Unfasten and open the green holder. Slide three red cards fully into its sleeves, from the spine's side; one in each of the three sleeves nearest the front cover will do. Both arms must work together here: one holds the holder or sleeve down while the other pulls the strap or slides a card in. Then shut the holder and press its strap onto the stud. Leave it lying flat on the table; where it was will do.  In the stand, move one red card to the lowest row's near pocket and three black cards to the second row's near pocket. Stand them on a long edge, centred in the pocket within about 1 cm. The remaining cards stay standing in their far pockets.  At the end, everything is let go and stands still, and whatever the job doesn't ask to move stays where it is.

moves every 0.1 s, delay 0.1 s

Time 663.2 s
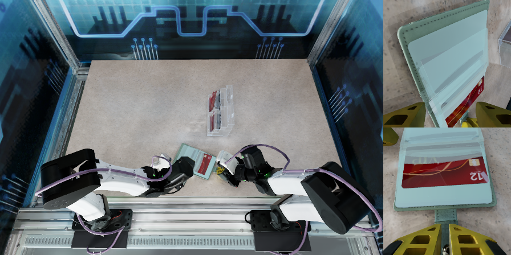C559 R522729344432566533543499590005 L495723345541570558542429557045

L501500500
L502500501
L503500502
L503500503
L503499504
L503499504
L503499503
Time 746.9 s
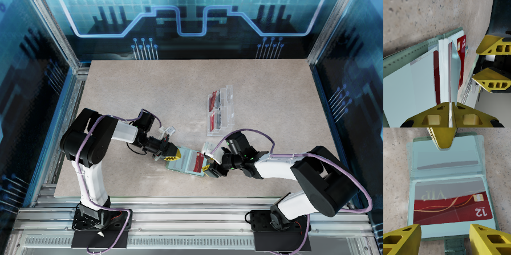C559 R509723349428566520529503596041 L487723355588542476542409492003

R497496503
R498497503
R500499502
hold
hold
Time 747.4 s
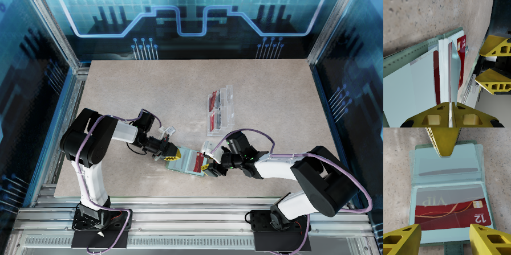C559 R508721349426564521528502596041 L487723355587542477542409492003

R501502499
R501502499
R502503499
R502503499
R502503498
R501503498
R502503498
R502503499
R509504499498498495500 L499499500500499500506
R516505498497495491500 L499499500500499500506
R520508497496494489500 L498498500500498500509
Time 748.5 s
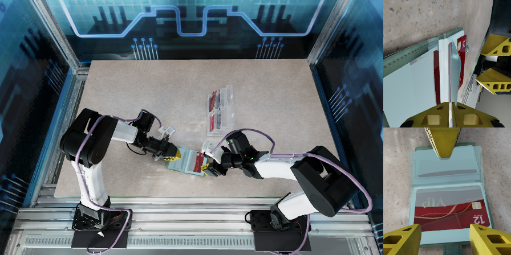C559 R509722349426564521528501596041 L486724354587543477542410492005

R518507497497493490500 L499496502500498499507
R514509494498493494500 L495495504501499502500
R511512493498495496500 L492494506502499504500
R507512494498496498500 L487494507502499508500
R505516493497497498500 L485493508503500510500
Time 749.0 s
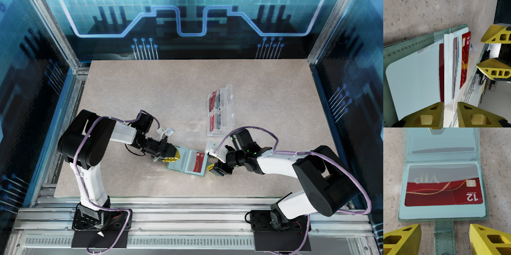C559 R514724350431570518524500597041 L485724354586546478545411492013

R505515493497497498500 L485495509504500514500
R503511494498498498500 L486497507505501517500
R502506496 L489499504503501514500
R502505496 L490500503503501514495
R502506496 L490502503503501514495
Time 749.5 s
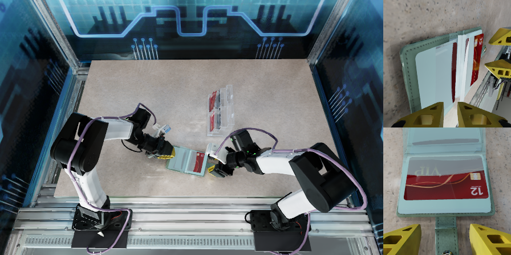C559 R515727349431571516523501597041 L480723356578560481559420488011

R502506495 L491501504503501513500
R502506496 L494501505503501510495
R502505496 L496502505502501508495
R501503498 L498501504502501506500
L500499504502501503500
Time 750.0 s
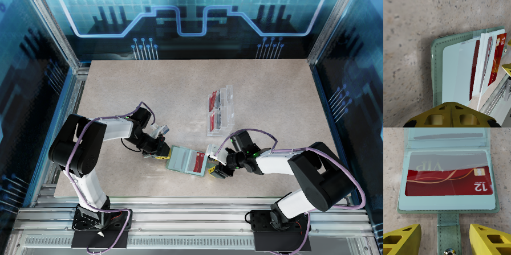C559 R515728348432572515522501597041 L476726356569571483570429486000

L501497505
L502495504
L502495504
L502495504
L502495504
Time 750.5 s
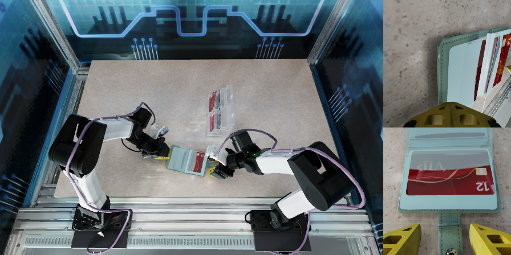C559 R515728348432572514522501598041 L476726356567572484571431486000

L502496503
L501498501
hold
hold
hold
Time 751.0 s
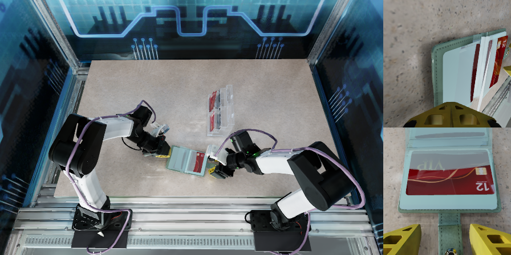C559 R515728348432572514522501598041 L476725357567572484571431485000

hold
hold
L503492499
L507484498
L512481497
L515482497
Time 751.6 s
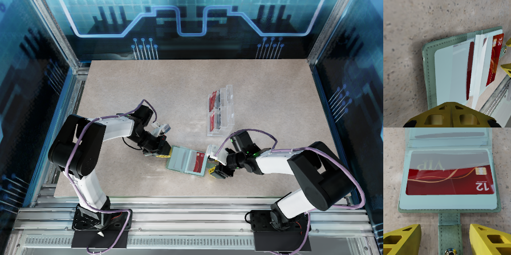C559 R515728348432572514522501598041 L478723357567572483570431483000

L511490498498498501500
L509496498497497502500
L508499499497496502500
L509499499498496501500
L510499501498496501500
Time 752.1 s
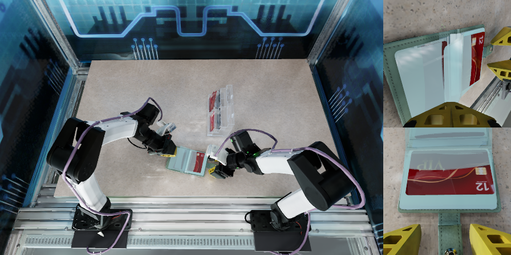C559 R515728348432572514522501598041 L482720355566572482570431482000

L508498503499497500500
L507501504500497500500
L506504505501497500500
L506506505501497500500
L504506506501497500500
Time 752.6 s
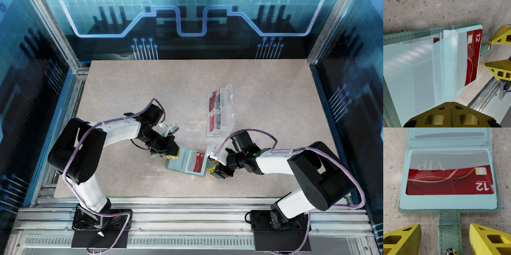C559 R515728348432572514522501598041 L485719353566573481571431484000

L502506505501497500500
L501506505500497500500
L501506504
L501506503
L500506503
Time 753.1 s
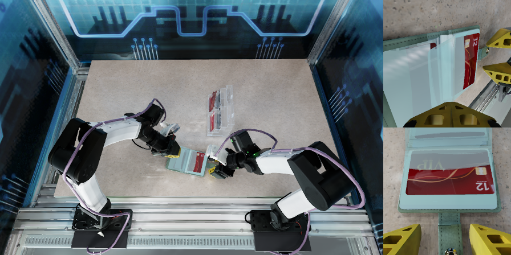C559 R515728348432572514522501598041 L486719354566573482571431483000

L499507500
L498507498
L498507497
L498506497
L498504498
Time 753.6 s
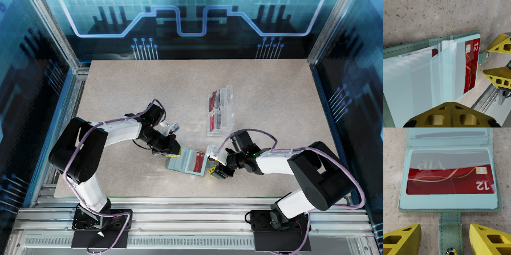C559 R515728348432572514522502598041 L486720355567573484571431484000

L499501499
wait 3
L499502500
L499505500
L498507500
L498508500
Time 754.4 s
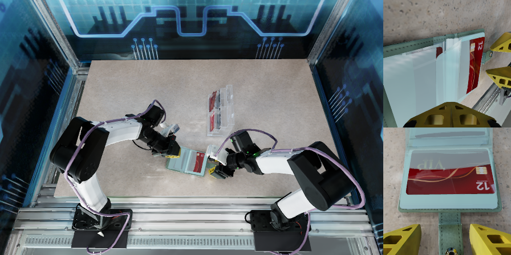C559 R515728348432572514522502598041 L486721355566573483571432485000

L498507500
L499506501
L498506502
L498506503
L497506503
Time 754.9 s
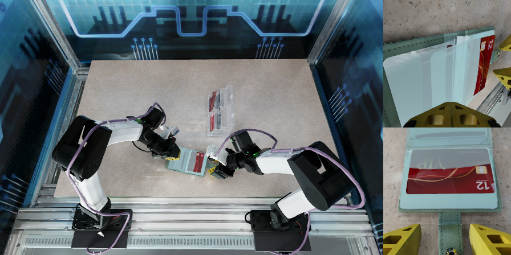C559 R515728348432572514522502598041 L485724354566573482572432486000

L497505503
L497505503
L497505503
L498504503
L498502503
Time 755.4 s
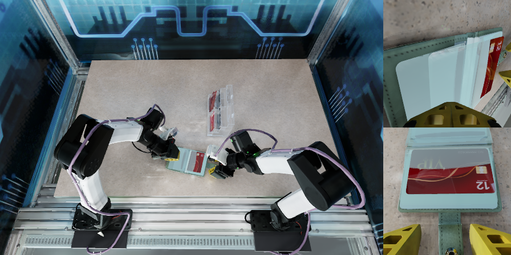C559 R515728348432572514522502598041 L485726354566573482572432487000

L499500503
L499499502
L499499502
L499500502
hold
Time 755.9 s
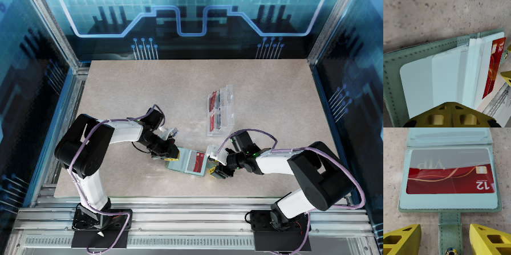C559 R515728348432572514522502598041 L484727354566573482572432486000

hold
hold
hold
hold
L505496498500500502500
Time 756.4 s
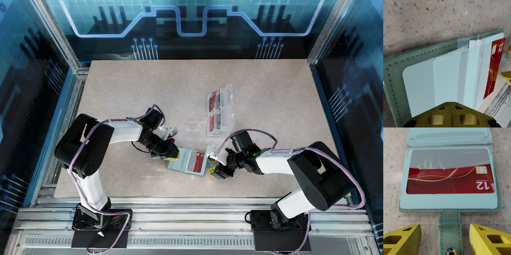C559 R515728348432572514522502598041 L484727355566573483571432484000

L509493497501500504500
L513492497501500506500
L516491498502499506500
L513494501502498506500
L508498503502497504500
L502500505502497504500
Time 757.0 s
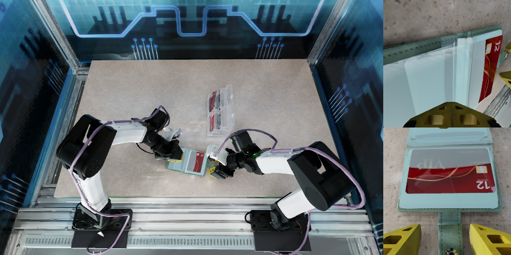C559 R515728348432572514522502598041 L488727353564575482573434483000

L500502505502498504500
L497502505502498504500
L494503506502498504500
L491503506502498504500
L490503506502498504500
L489503505502498504500
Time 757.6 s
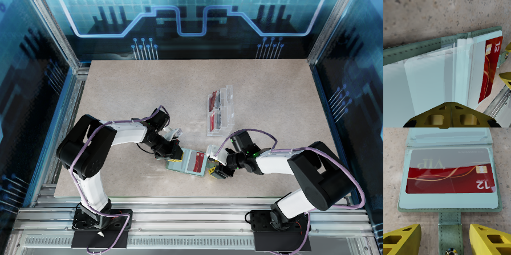C559 R515728348432572514522502598041 L488727353564575482573434483000

L488503504501499504500
L488503501501500503500
L489503501500500503500
L492502499500500503500
L495502497499500503500
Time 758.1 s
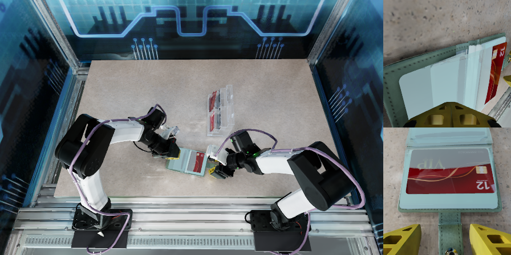C559 R515728348432572514522502598041 L485727356564575485573434482000

L496502496499500503500
L496501496499500503500
L496501496499500503500
L496502496498499503500
L496501497499499503500
L497501497499499503500
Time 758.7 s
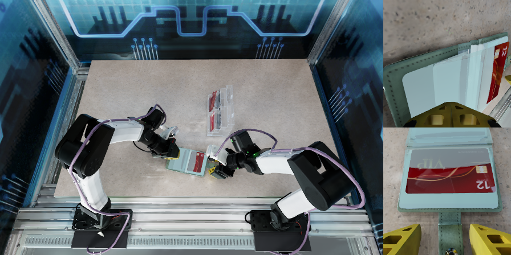C559 R515728348432572514522502598041 L484728356563576485574435482000

L497501497
L497500497
L497500498
L498500498
hold
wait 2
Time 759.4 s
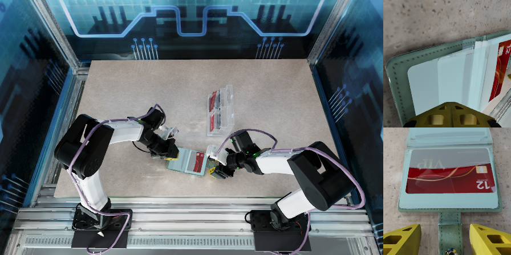C559 R515728348432572514522502598041 L483728355562577484575436483000

hold
hold
R498492501500500502500 L499495501
R496484502501500504500 L498490502
R489481504501500506500 L492490503500501498500
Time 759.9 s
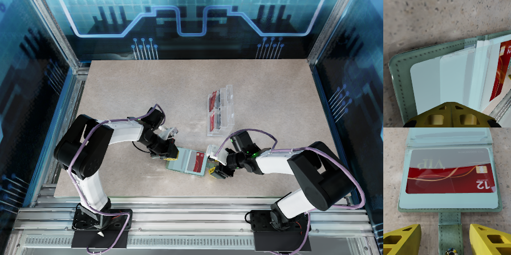C559 R515728348432572514522502598041 L483728355561577484576437484000

R481480505502500507500 L489489505501501496500
R474482506502500508500 L486488509502501494500
R470484506503500509500 L487487510503503492500
R475488506503500508500 L494487507503504492500
R477492508503501508500 L500489505503505491500
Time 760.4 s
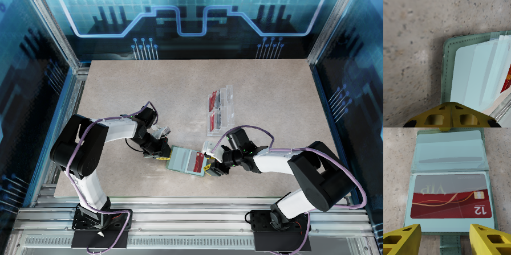C559 R509724349428568514522503598041 L475728356559579484579440489000

R478493509504501508500 L505491504504505491500
R478492509504501507500 L507492505504504490500
R480492509505501507500 L507493505503503491500
R482492509505501507500 L508494506503503491500
R483495509505501506500 L510494507503503491500
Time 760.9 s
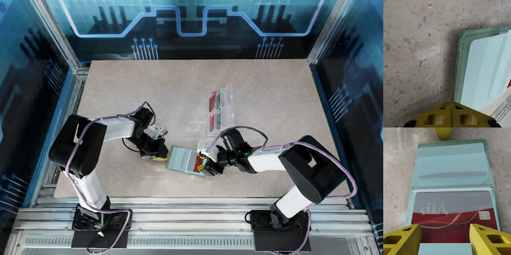C559 R504725350425564514522505597041 L473728355558579483579440487000

R485495508504501505500 L510495507503503491500
R488496507505501505500 L510496507503502491500
R490498507505501504500 L510498507503502491500
R492500505504501503500 L510499507503502491500
R493500504504501503500 L511498509503502491500
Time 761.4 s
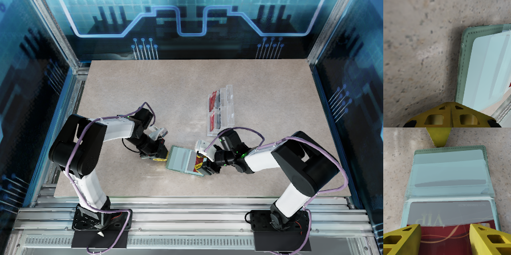C559 R501726352423562515522504597041 L472729355558580482579440487000

R495500502503501502500 L511497509503502491500
R496500501 L511496509503502491500
R497500500 L511497509503502491500
R497500500 L511497508503502491500
R497500500 L509496507502502492500
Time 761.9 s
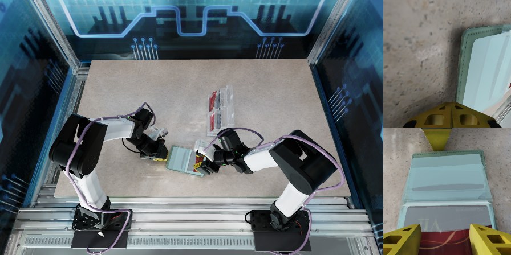C559 R500726352422561516522503597041 L473729355559579483578438486000

L507496505502502494500
L505496504501502496500
L504497503501501497500
R502502498 L502497503
R502503498 L501497504
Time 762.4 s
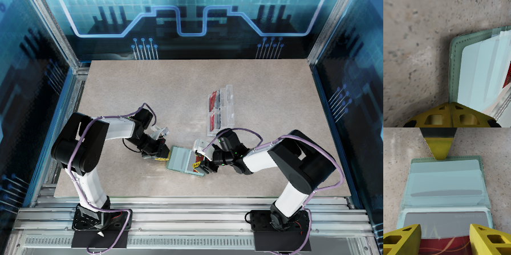C559 R499725353421559518523501597041 L475729356564575482573434485000

R502502498 L501498504
L501498503
L500499502
hold
hold
